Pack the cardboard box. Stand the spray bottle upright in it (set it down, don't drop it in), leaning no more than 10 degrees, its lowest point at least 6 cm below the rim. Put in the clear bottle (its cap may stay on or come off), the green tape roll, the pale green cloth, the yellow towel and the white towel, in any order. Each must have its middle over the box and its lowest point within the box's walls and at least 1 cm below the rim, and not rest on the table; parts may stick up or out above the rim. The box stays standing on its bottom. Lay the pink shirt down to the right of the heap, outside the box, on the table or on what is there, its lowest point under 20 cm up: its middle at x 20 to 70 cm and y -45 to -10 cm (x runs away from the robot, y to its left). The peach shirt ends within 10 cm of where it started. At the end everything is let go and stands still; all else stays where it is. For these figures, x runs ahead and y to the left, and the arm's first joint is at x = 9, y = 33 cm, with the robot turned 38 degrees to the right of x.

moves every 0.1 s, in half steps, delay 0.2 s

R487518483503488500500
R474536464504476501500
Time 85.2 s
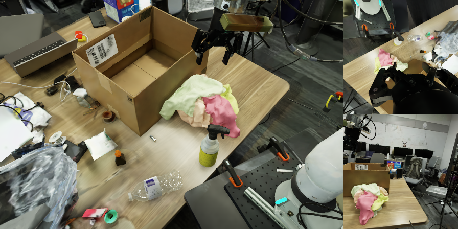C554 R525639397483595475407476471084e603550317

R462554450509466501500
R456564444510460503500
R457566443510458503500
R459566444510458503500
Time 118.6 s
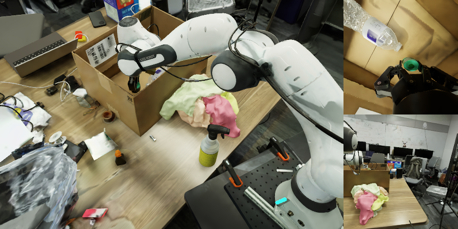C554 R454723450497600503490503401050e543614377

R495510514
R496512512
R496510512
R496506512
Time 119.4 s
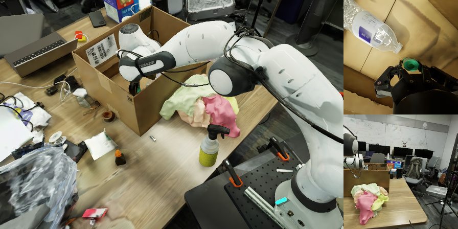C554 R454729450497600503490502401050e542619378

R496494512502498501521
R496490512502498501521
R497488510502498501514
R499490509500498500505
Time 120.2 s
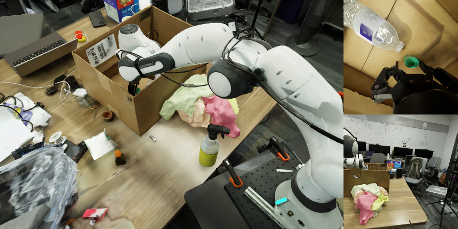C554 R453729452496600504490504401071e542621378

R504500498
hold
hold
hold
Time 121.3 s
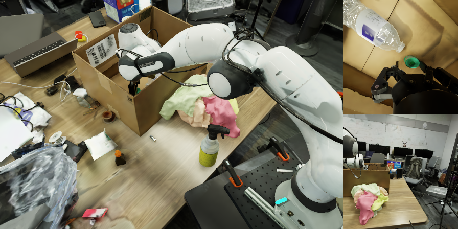C554 R453727452497600504491504401071e542619377

R518328486499500502500
R531326478
R555340471496504499500
R574352462494508498500
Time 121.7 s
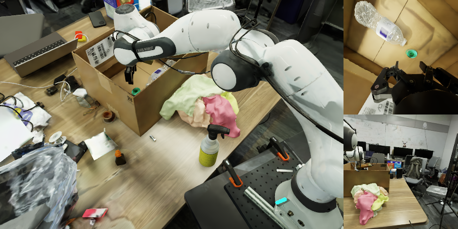C554 R451707455495600506491506401071e544611376

R583378459491512499500
R589400455490516497500
R604412454491522496507
R617414451491528496507
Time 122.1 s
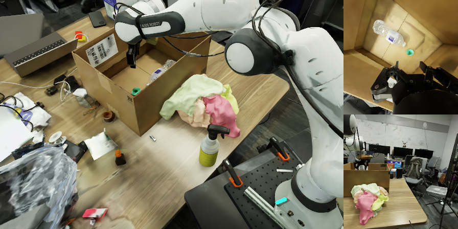C554 R459683455496600505487505401071e551593374

R629414450492532497509
R639412447492532497500
R636422447493530495505
R626434448493528495500
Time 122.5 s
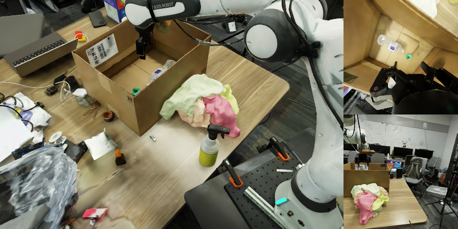C554 R471672453497600503477502403080e558582370

R615446449495526497500
R611464451496524499500
R613476453497524500500
R613482453497524500500
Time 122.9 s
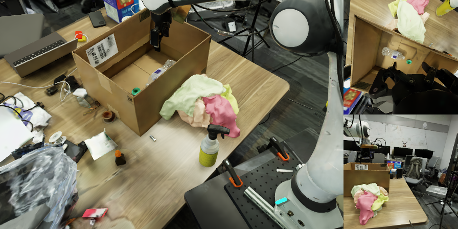C554 R489661451500600501466501406084e568569363

R610500456499526502500
R606516458500528503500
R600530461502526504500
R587552461502526504500
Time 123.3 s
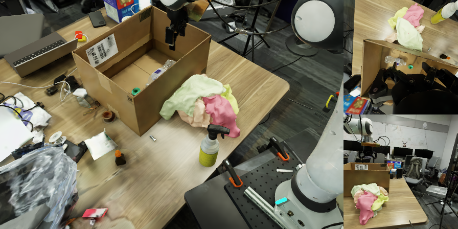C554 R502659448502600499458500409084e574563359

R576566463504526505500
R564576465504526505500
R558576467504524505500
R548566470504522505500
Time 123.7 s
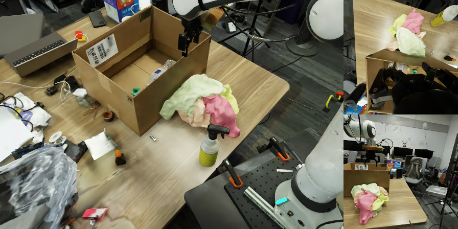C554 R514667446502600499449500414084e579560355

R541552473504518505500
R533540477503516507500
R528532478503516507500
R523526482502514504500
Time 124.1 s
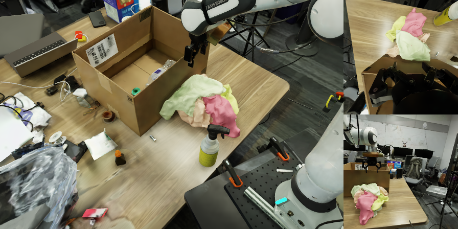C554 R521678444502600499442500418084e580560356

R519516484502512504500
R515514486502510504500
R514514488504510505500
R515518486504510505500
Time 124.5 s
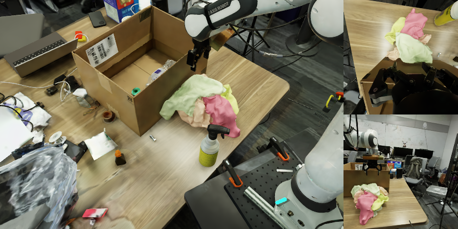C554 R523681443502600498440500420084e580560356

R515520486502512504500
R515520486502512504500
R511514488502510504500
R508510489504508505500
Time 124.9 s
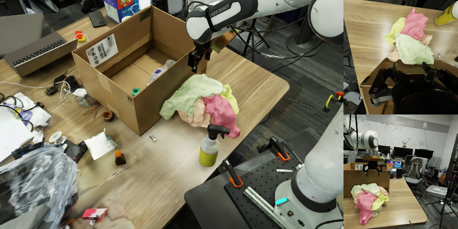C554 R524683443502600499439500421084e580560356

R507506490504508505500
R505506489502508504500
R505504489502508504500
R505504489502508504500
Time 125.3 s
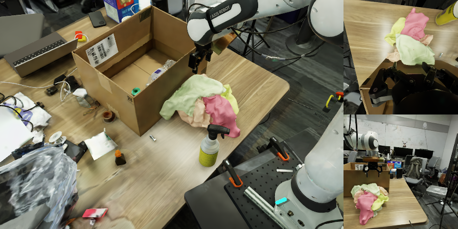C554 R525684443502600499438500422084e580560356

R507502490502506504500
R507498490
R506494492
R503492495
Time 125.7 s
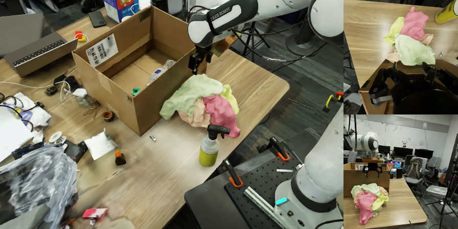C554 R525686442500600499436500423084e580560356

R501492496
R498496499
hold
hold
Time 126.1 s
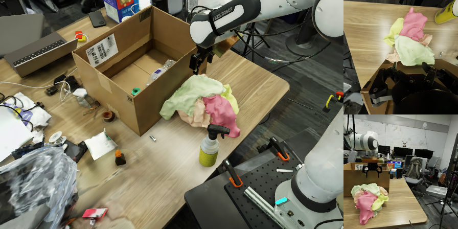C554 R526684441499600500435500424084e581559355

R497504500
R497504500
R497504500
R499504502
R499504502
R499502502
R499502502
R500532503
R504562505
R505584506
R505598506
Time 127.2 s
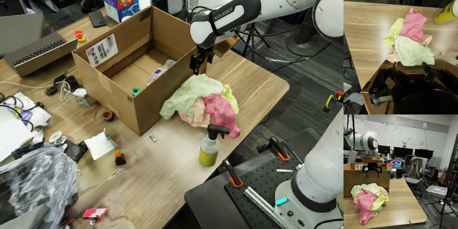C554 R526686441500600500435500424084e581560355

R506602509
R505598511
R505586511
R505574511
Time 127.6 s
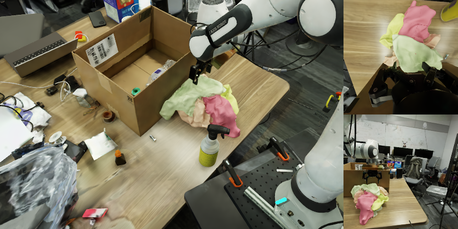C554 R526700441500600499435499424084e578564361

R505552511
R502534511
R502516511501498498460
R501506513501498498460
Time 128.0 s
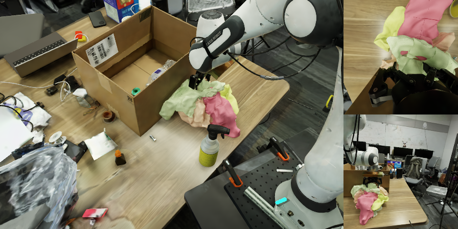C554 R527712440499600499435499424084e574568367

R500500514503498500460
R500500514503498500460
R500500514503498500460
R501500513501498498460
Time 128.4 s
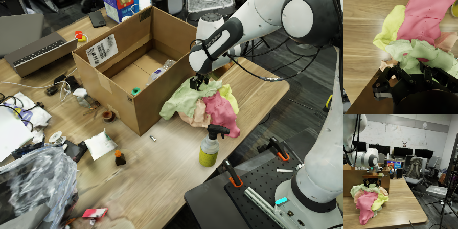C554 R527712440499600499435499424052e574569367

R501500513501498498460
R502500511501498498466
R501502508501498498466
R503500507501498498466
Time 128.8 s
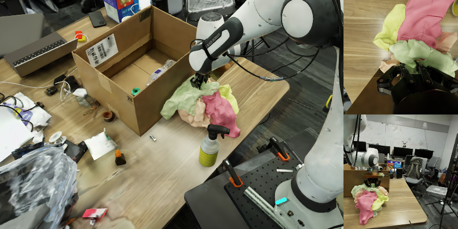C554 R526712441499600500435499424034e574569367

R501500506
R502500504
hold
hold
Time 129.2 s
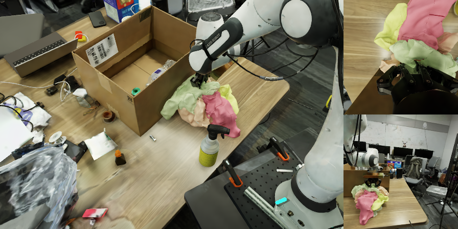C554 R527712442500600500435500424034e574569368

R500462500
R500426500
R501380498
R502344494
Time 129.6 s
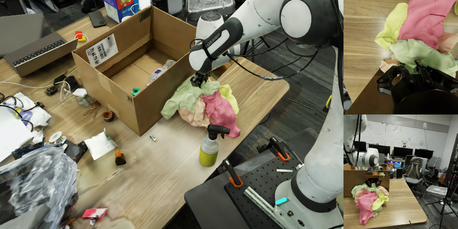C554 R527711443500600500435500424034e575568366

R505322486
R507316480
R507318476
R510324473
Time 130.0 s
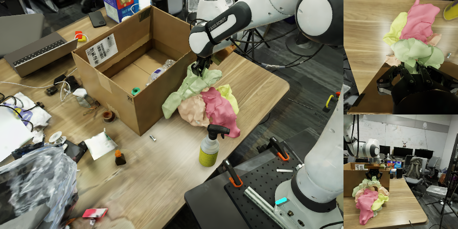C554 R527690445501600501435501424034e579562359

R510332468
R510336468
R509362470
R505386472
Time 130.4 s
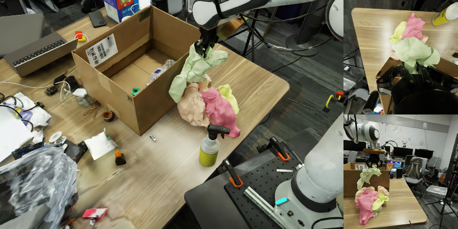C554 R528667445501600502435502424034e585556349

R503432472
R500468476
R497492476494498501490
R496500478494498501490
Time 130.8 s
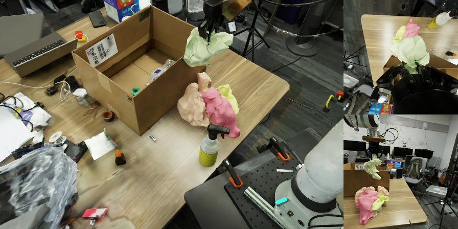C554 R529650444501600502435502424034e589553343

R496500478494498501490
R495500479
R494500481
R493498485
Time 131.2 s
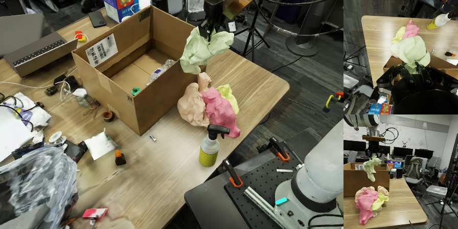C554 R530650443501600501435502424034e589553342

R495498489
R500496493
R503496495
R504496498
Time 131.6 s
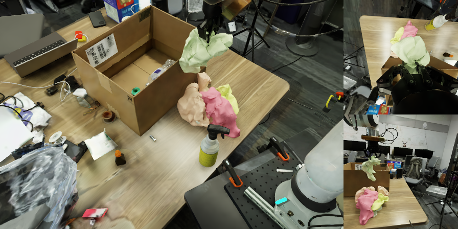C554 R529650441501600500436500423034e589553342

R504498498
R504500498
R504502498
R504504498
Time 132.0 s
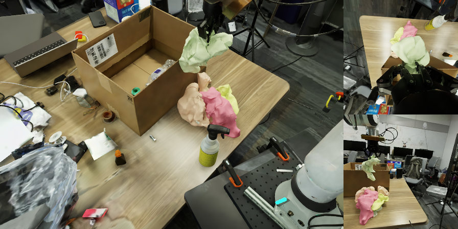C554 R529649441500600500436500424034e589553342

R503504500
hold
hold
hold
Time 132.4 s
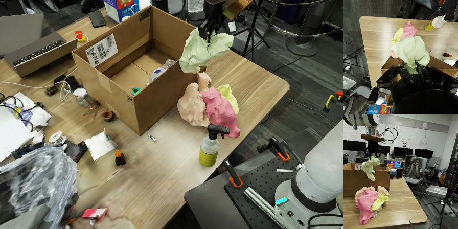C554 R529650441501600499435500424034e589553342

hold
hold
hold
hold
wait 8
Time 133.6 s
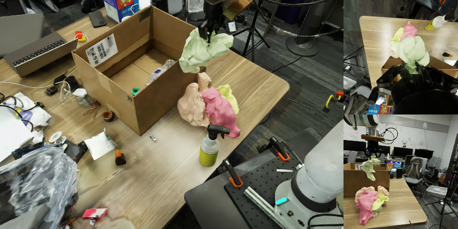C554 R529650441500600500436500424034e590553341

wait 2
R500462500
R500426500
R500380500
R500348500
R489340509
R478348521
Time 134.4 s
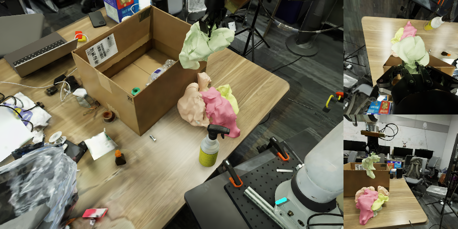C554 R529638441500600501435501424034e591552339

R452376547499500502490
R430404570502500504490
R418446584503500502490
R413478590502502501490
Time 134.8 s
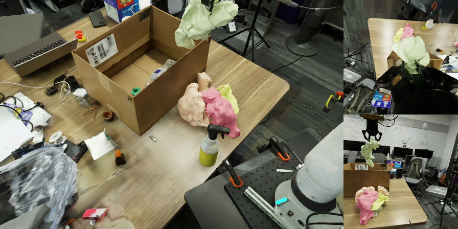C554 R526617443498600504436501423034e591552339

R416498587500502500490
R418514587500504500490
R419522582502506501490
R421524579504506501490
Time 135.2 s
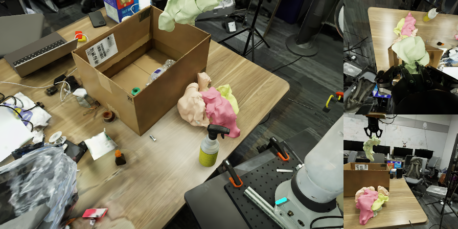C554 R516612454494600508437502422034e585556348

R424538576504506501490
R426552573503504500490
R431562569
R441576561502506497490
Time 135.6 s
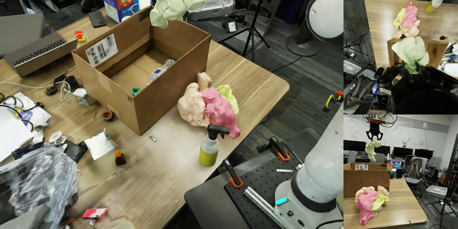C554 R505617464491599509437502422034e578562358

R448584556502506497490
R455588549501506496490
R463592542502504494490
R465594539502504494490
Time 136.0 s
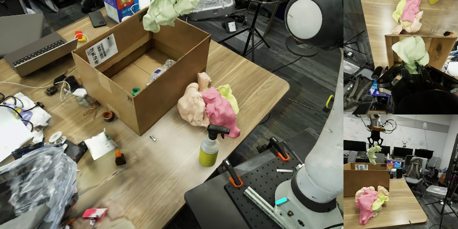C554 R499627470491599509437501422034e573567364

R468594534502504494468
R470596532502504494471
R470598532502504494472
R471598531502504494472
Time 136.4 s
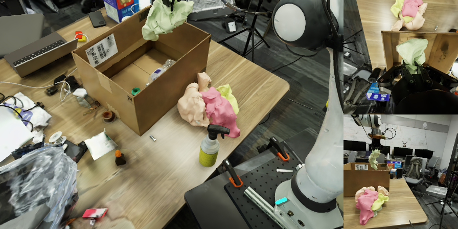C554 R495642474491599508437500422028e570573370

R471600531502504494490
R471600531502504494490
R471598531503504492490
R468600531503504492490
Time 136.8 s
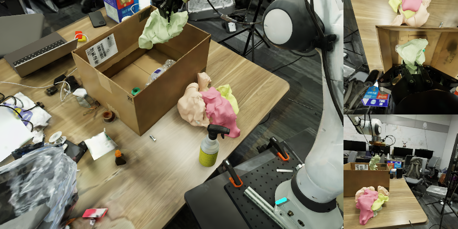C554 R492654477491599507437500422028e567578373

R468600531505504493490
R468600534505504493490
R472602532503504492490
R475604531503504492490
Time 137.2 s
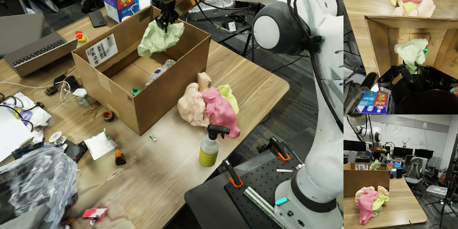C554 R489668479490599507437499423028e564584377

R475602531503504492490
R479576526506502492490
R482568522506502492490
R486560517506502492490
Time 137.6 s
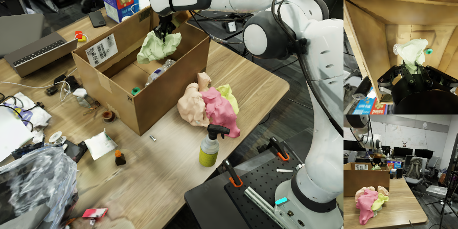C554 R487683482490599506436498423028e561592381

R490556515504502491490
R491552513504502491490
R492548511504502491490
R492544511504502491490
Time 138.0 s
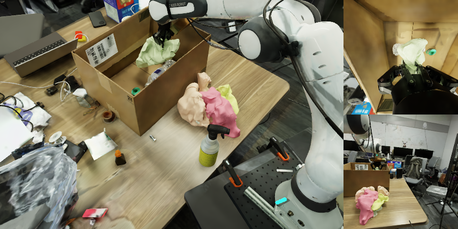C554 R486690482491599506436498423028e560597383

R493538510506502492490
R495536511506502492490
R496534509504502491490
R497530508504502491490
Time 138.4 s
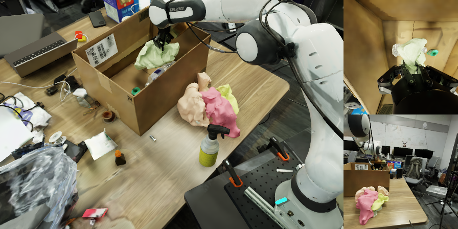C554 R485694483491599506436498423028e559599384

R496530509504502491490
R496530509504502491490
R496526509506502492540
R496524509506502492540
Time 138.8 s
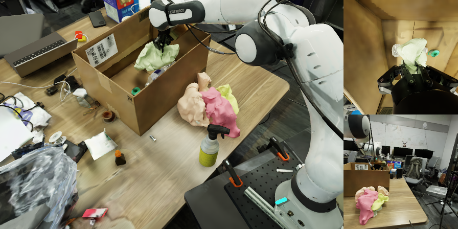C554 R485696483491599505436498423028e559600384

R497522508504502491540
R498520506504502491540
R497518508504502491538
R497518508504502491530
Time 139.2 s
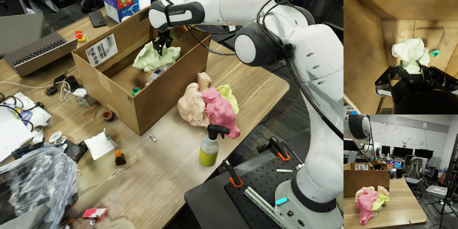C554 R485697483490599506436498423050e559601385

R497516505503502492521
R498514503502502494512
R502506501
hold
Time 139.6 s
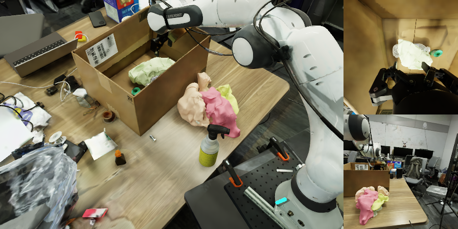C554 R484698484493599508436501423083e558602385

R506496499
R504494498
R502498497
R502500497
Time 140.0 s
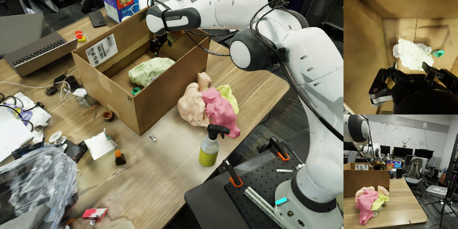C554 R484699484495600508435503424084e557604385

R502500497
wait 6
R501500496
R501500496
R499500494
R499500494
R498500496
hold
hold
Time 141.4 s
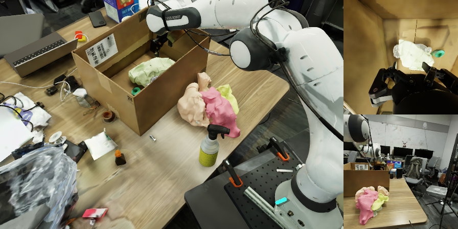C554 R485699484495600508435503424084e557604385

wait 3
R501462498
R502426497
R513398485
R527384470
